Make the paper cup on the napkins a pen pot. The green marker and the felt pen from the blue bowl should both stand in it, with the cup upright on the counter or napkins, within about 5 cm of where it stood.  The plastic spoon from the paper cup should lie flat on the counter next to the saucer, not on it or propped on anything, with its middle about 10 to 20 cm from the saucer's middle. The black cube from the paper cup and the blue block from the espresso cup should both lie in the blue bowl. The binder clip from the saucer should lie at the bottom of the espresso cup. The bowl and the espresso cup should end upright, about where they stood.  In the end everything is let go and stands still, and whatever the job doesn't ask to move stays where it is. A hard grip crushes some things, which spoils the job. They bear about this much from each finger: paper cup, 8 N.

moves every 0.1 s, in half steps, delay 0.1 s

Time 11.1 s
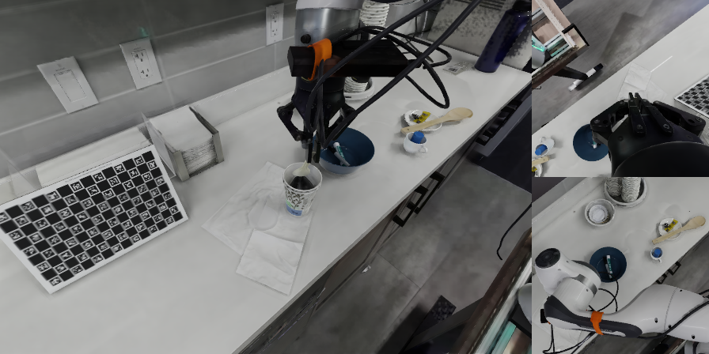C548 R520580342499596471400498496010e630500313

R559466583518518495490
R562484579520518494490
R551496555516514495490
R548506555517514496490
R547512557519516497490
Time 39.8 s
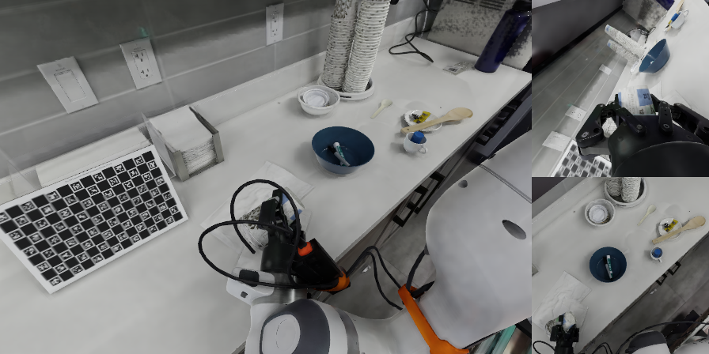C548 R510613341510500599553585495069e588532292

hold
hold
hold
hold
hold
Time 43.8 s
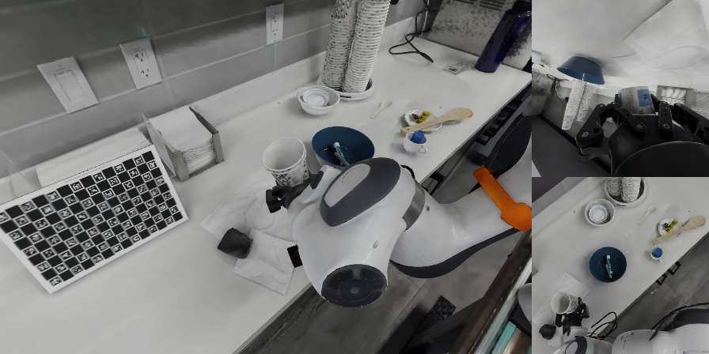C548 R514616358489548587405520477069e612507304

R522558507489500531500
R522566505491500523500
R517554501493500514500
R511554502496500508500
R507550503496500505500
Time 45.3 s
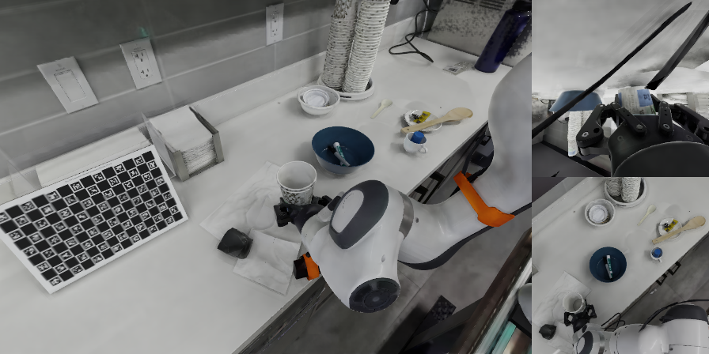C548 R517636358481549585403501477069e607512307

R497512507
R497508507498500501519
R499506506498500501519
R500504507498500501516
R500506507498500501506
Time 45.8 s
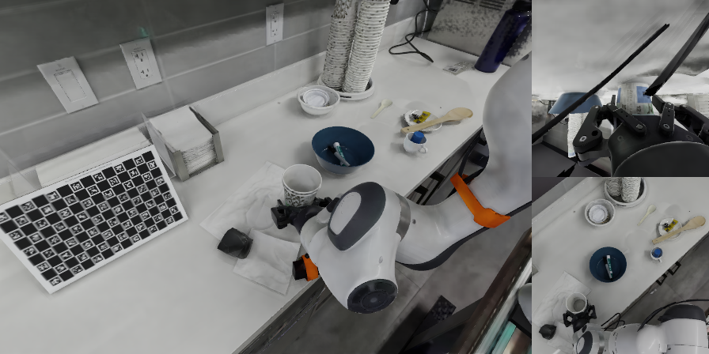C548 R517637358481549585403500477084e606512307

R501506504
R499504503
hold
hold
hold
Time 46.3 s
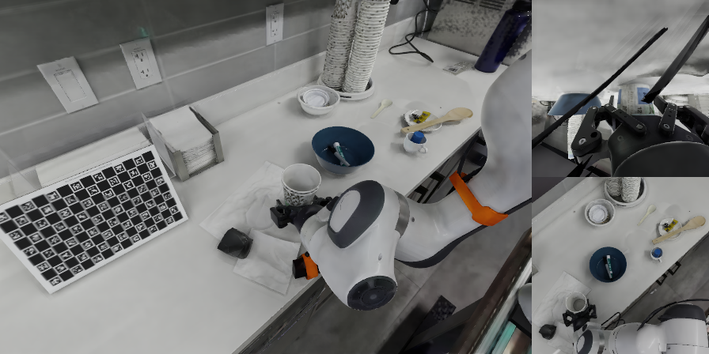C548 R517637359480550584403500477087e606512307

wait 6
R503498493
R505496485
R510488465
R515482442
R523462425
R533444416
R540408430
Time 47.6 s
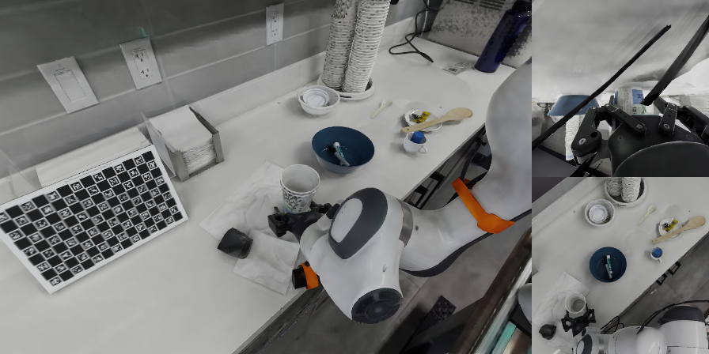C548 R515637352478551583403499475087e607512306

R542380448503504498500
R543352471504504495500
R543334489504504495500
R543326496504504495500
R546326496503504493500
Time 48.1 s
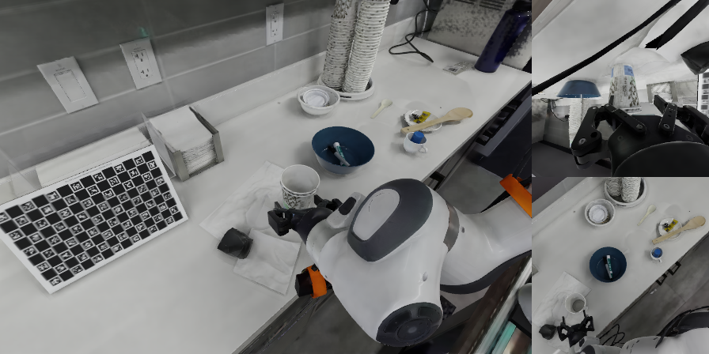C548 R515617344477550583403496475087e618504301

R553344504499504491500
R559362509496504491500
R574408533487502487489
R587446553476500485489
R577480548477500487492
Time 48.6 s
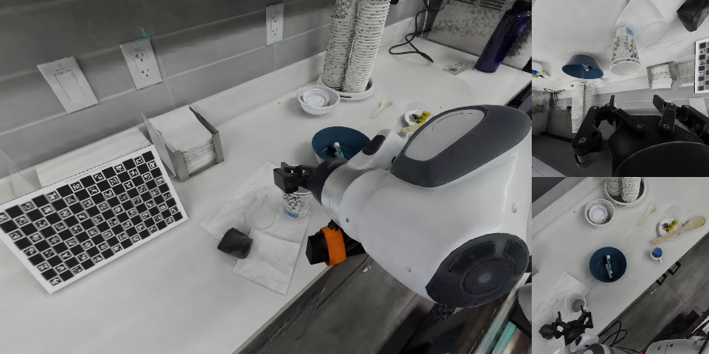C548 R518591347478553582403497476080e635496298

R578502554472500487489
R578518549471498488489
R582530552467496486491
R567522537475498490500
R569520539473498489489
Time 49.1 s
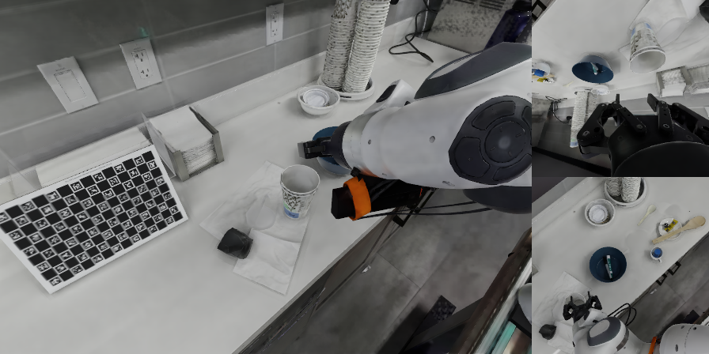C548 R528592360481566573403499476065e645494299

R569522539469496489488
R574526547466496489488
R562518536473496492500
R563518538473496492489
R565522536470496491489
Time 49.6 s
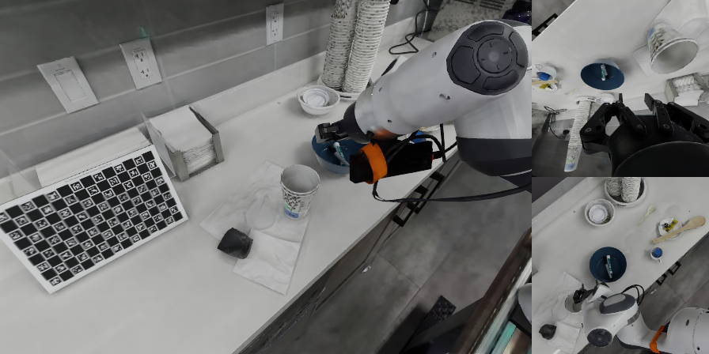C548 R537596371484578561403500475052e649494302

R570526545466496491491
R557520532474496493500
R558526534474496493486
R556534530470496491486
R556540530468496492488
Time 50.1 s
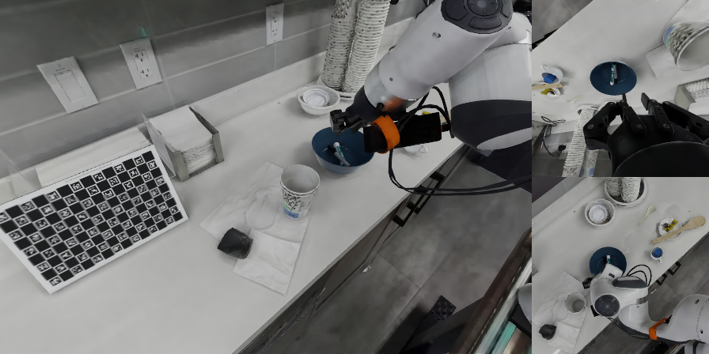C548 R547600382488588546403500474029e650494304

R547560531468496492500
R536574526470494494500
R525580517474494493500
R512578507480496494500
R503568501482496495500
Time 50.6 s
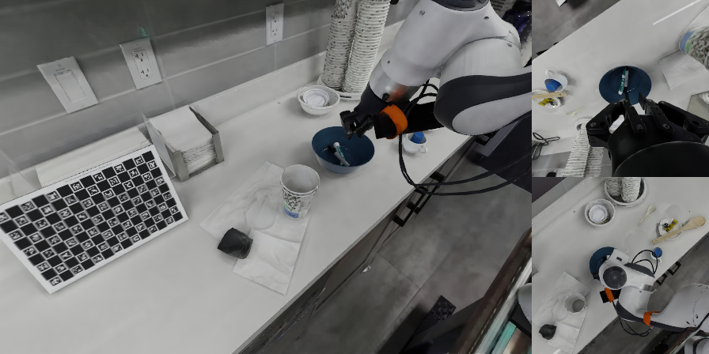C548 R554609388491594532404500473027e648495308

R497556495486498497500
R496546493489498498500
R497536495492498498500
R498530494492498498500
R499520496493498500500
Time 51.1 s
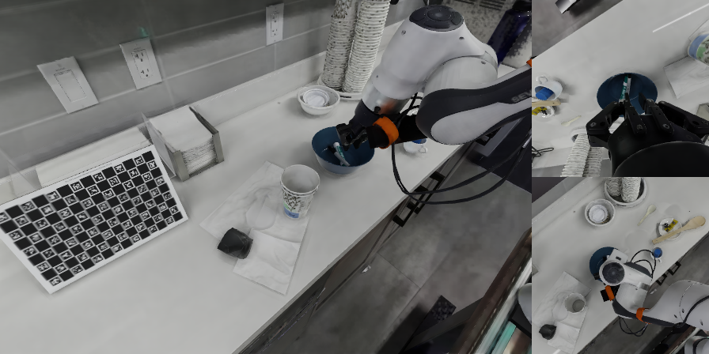C548 R555619388493596527404501472027e641496311

R499518496493498500500
R499518496493498500500
R499522496492498498500
R498522494492500498500
R498518494494500499500
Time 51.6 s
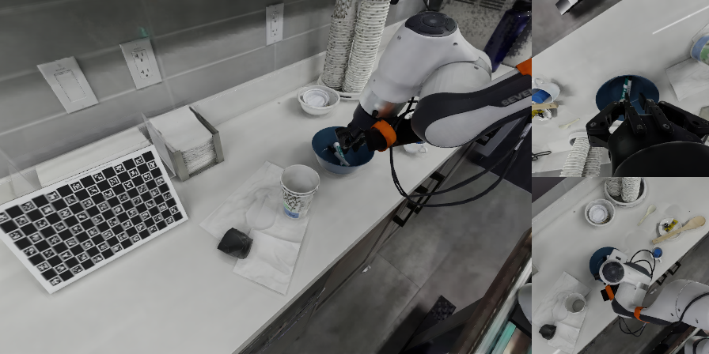C548 R555622388493596526404500472027e639497312

R498512494
R498508494
R500506493
R500504493
R500504493
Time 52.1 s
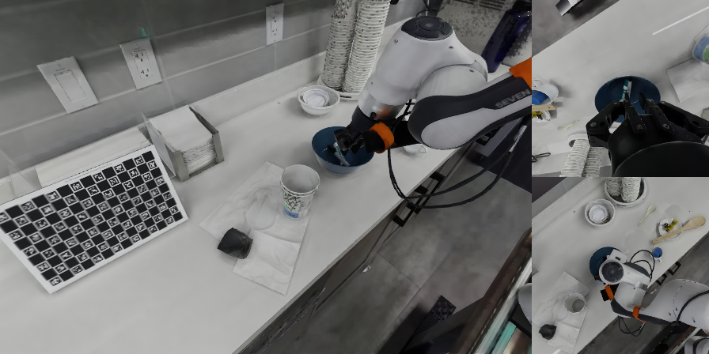C548 R554623388493596525404500472027e638497312

R501504494
R501502494
hold
hold
hold
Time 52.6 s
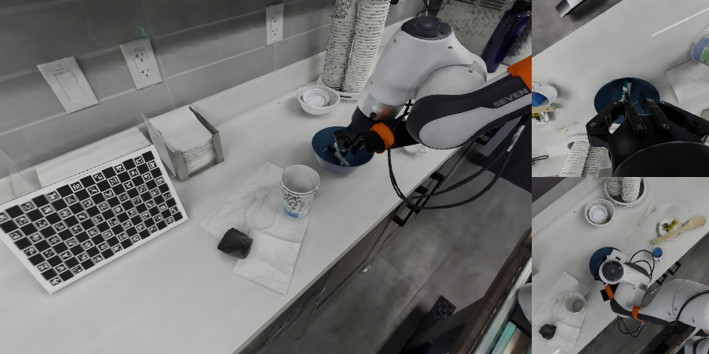C548 R554623387493597524404500472027e638497312

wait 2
R504506499
R504512499497500499500
R506526501
R505536504496498498500
R503536505
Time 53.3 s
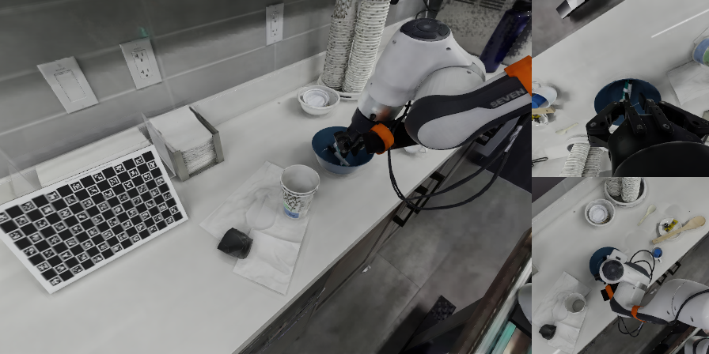C548 R555626387494597522404500472027e637498313

R499534506
R494528509
R491524508
R491522508
R491520508
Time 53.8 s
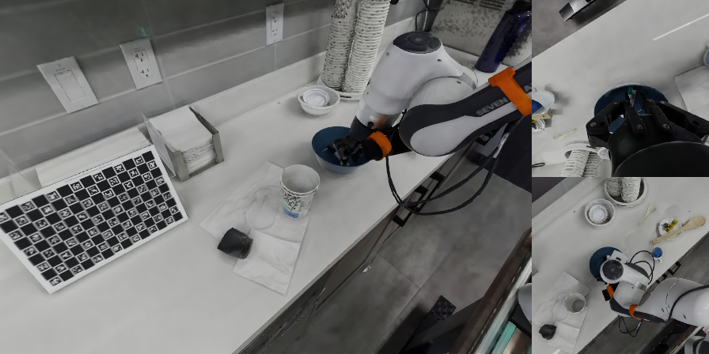C548 R556631387495598521404501471027e634499315

R491518511
R491518511
R489512509
R490506507
R490502507
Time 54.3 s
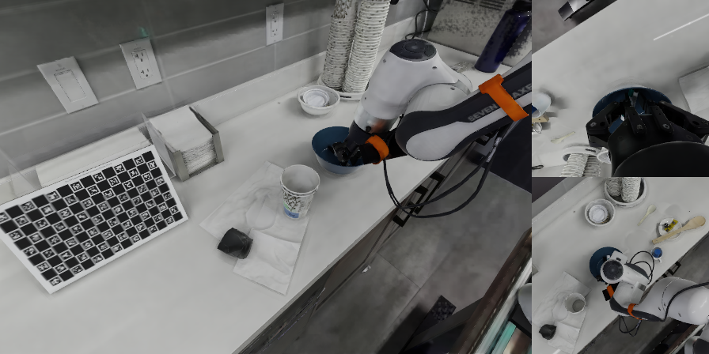C548 R556634388495598521404501471027e632500316

R492500505
R492500505
R492500505
R493500504501500502472
R497500502501500502472
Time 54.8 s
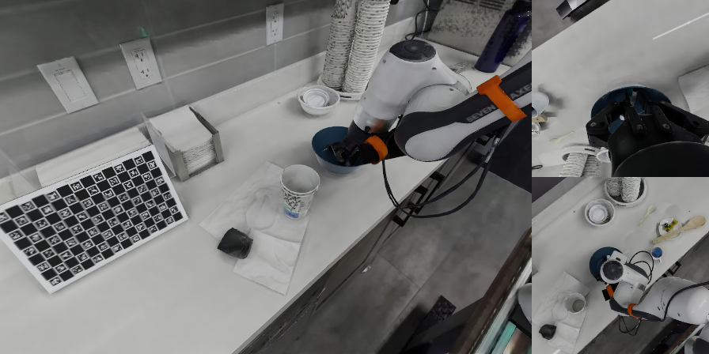C548 R556634389494597522404501471024e631500316

R498500501500500500476
R498500501500500500486
R500500500500500500490
R500500500500500500490
R500500500500500500490
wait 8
R500494500
R500488500
R499468498497500499490
R499450496494500499490
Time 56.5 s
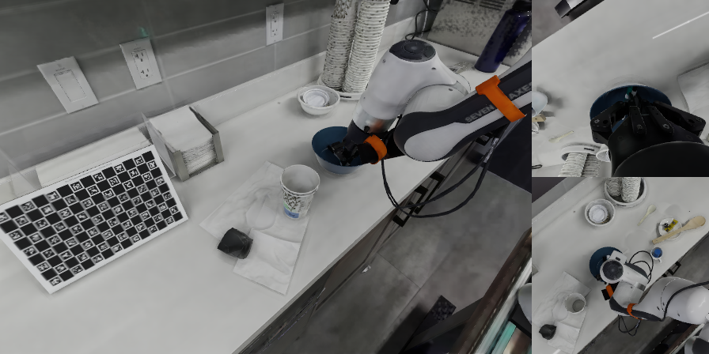C548 R555634389493597522404500471009e631500316

R497420488485502495490
R496394476476504492490
R491370468465504490490
R486356461456504488490
R484354461451504487490
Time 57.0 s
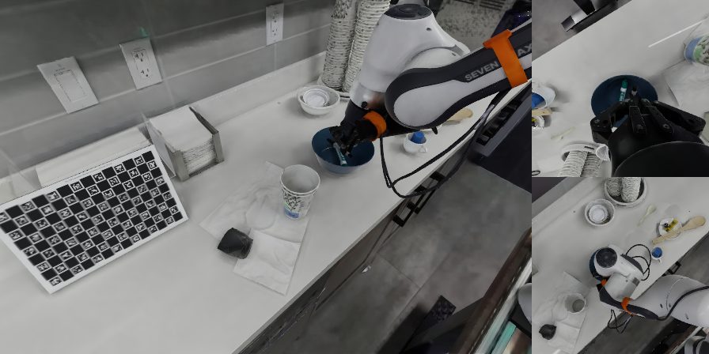C548 R552620387496599510404499473009e634499314

R481356460450504485490
R479362464449504484490
R475368466449504484490
R466384467447504482490
R458400465447504482490
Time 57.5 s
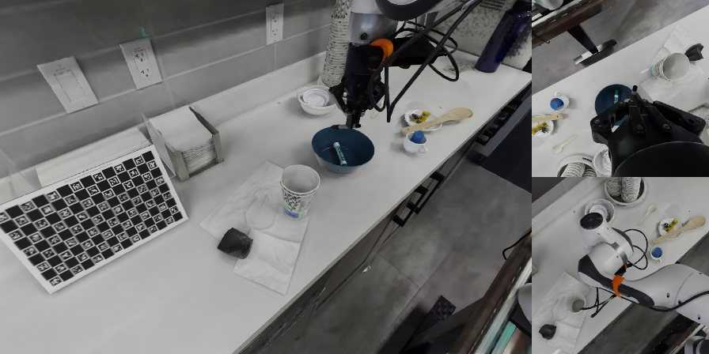C548 R548590378503597474403497477009e632500317

R446430459449504481490
R438454452452504481490
R446476461464504481490
R444490458466506481490
R443492449466506481490
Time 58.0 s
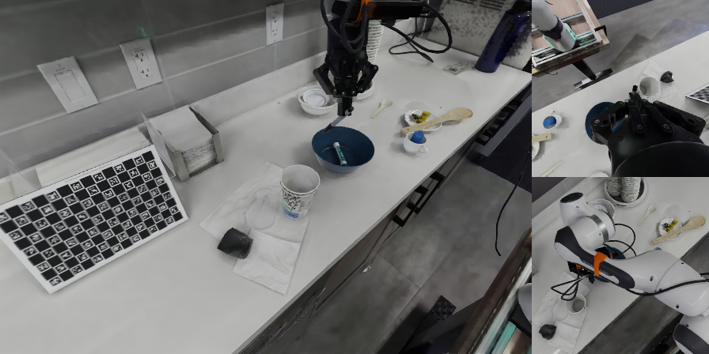C548 R537581369507585448403495478009e620509326

R444492448466506481490
R444490444466506481490
R445492445468508480490
R447492449471508481490
R464492464479506483490
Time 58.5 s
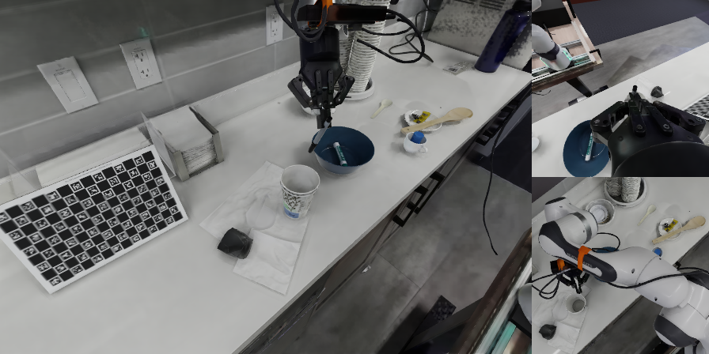C548 R526581358510572432402494480009e611518332

R473492470482504483490
R478490474485504484490
R481488474485504484490
R485488477487504484490
R490490481490504485490
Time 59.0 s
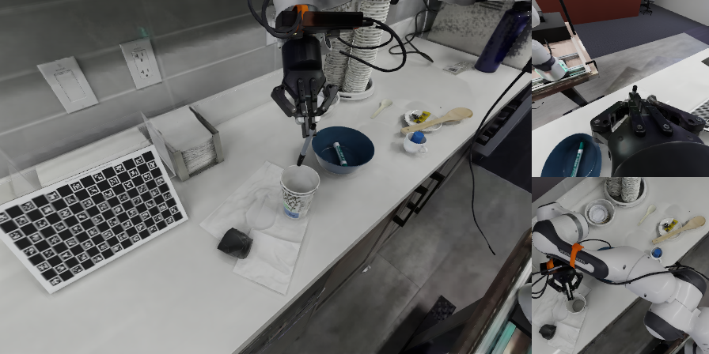C548 R518581352511562423402494482009e605527337

R493492483490504485490
R500492486495504484490
R501492487495502484490
R502492484495502484490
R498490482493502486490
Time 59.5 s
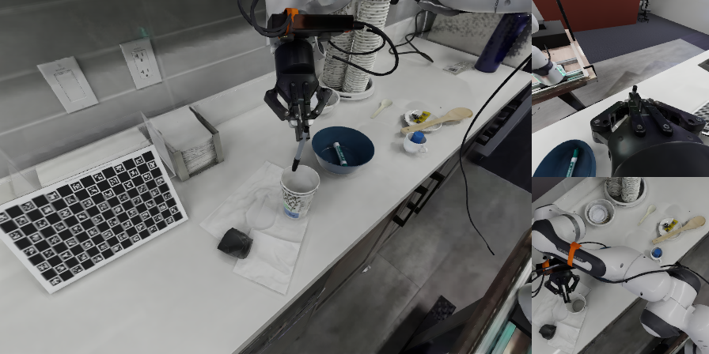C548 R516581350511559420402495483009e603531339

R502492484495502484490
R505494489496502486490
R510494493498502487490
R511492495500502486490
R513490494500502486490
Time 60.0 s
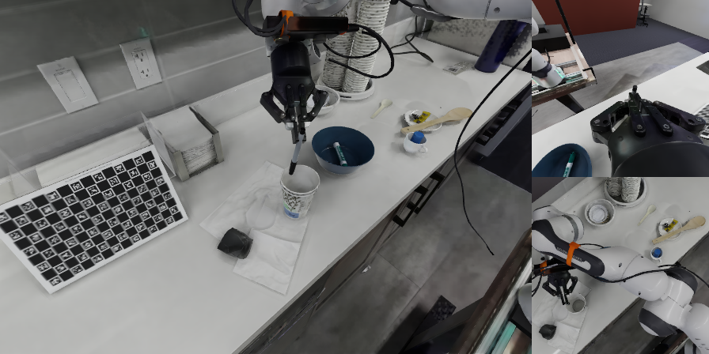C548 R514581348511557418402494483009e602533340

R513490494500502486490
R508494495500502488490
R505498497500502493490
R503502498
hold
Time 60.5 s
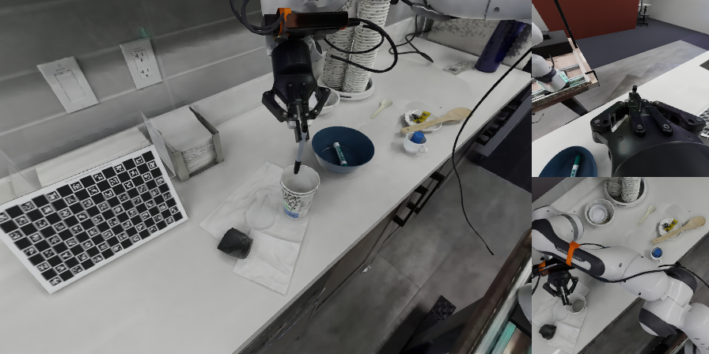C548 R515579348513556418401500484009e602534340

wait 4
R503508501
R503518501
R503540501
R501564502
R499588503
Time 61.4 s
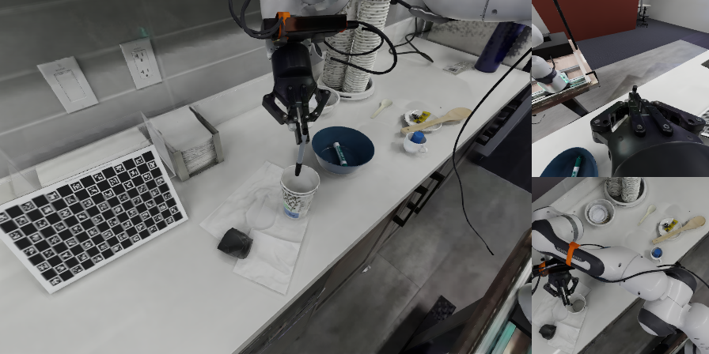C548 R516582347514554417401501485009e601535340

R501606504
R502584503
R501580502507498503490
R501570502507498503490
R501566502508498504490
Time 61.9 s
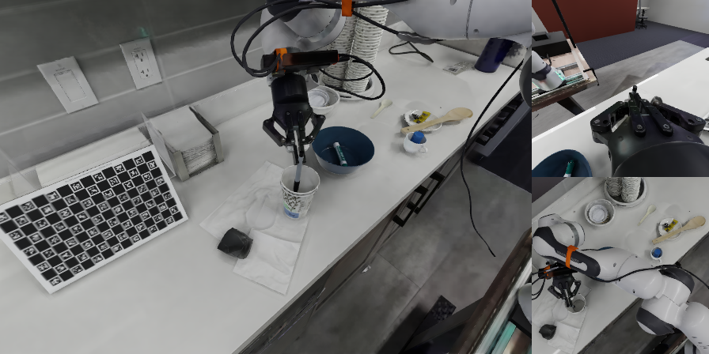C548 R516596348513553416401502486009e600537341

R500552500508496504490
R501548502508496504490
R501546502508496504490
R501544502508496504490
R501542502508498504490
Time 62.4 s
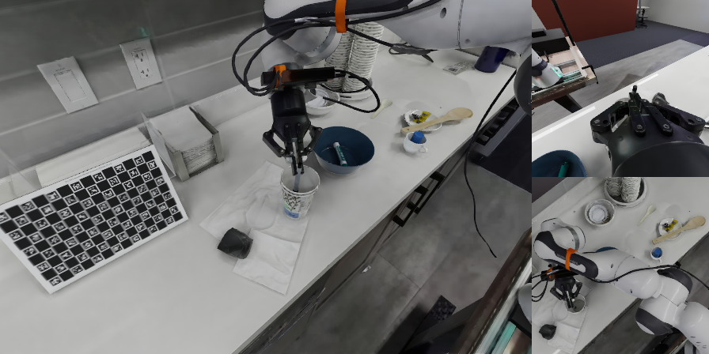C548 R516603348513553416401501485009e600538341

R501540502509498503490
R502534503509496503490
R502534503509496503490
R502534503508496504490
R502532503508496504490
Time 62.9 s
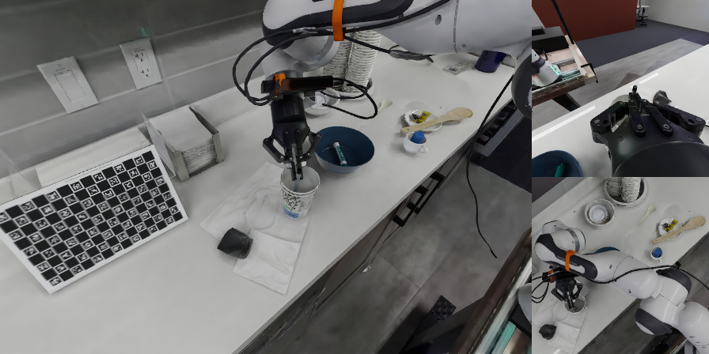C548 R516606347513553416401502486009e599539341

R502528503507496503490
R502524503507496503490
R502520503508498504490
R501518504508498504490
R501516504508496504514
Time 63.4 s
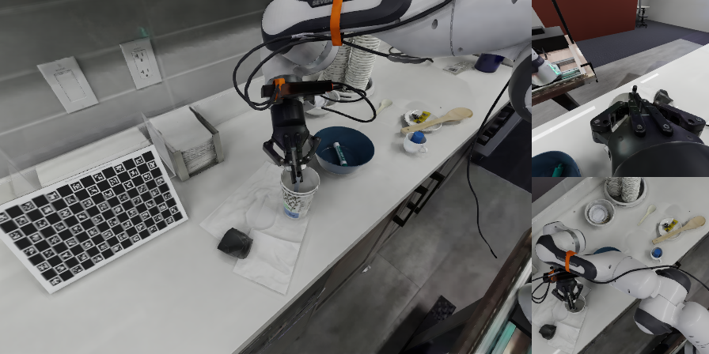C548 R516608347513553416401501485009e599540341

R504512502507496503511
R503506501506498501511
R503502501503500501510
R504498499
R506496501
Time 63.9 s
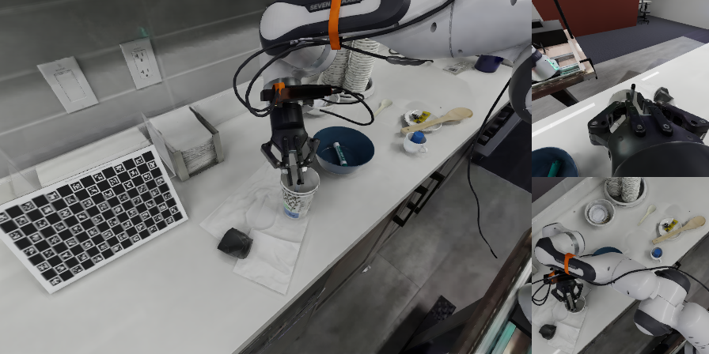C548 R515611348514556418401500484020e599539340

R504494499
R502494499
hold
hold
hold
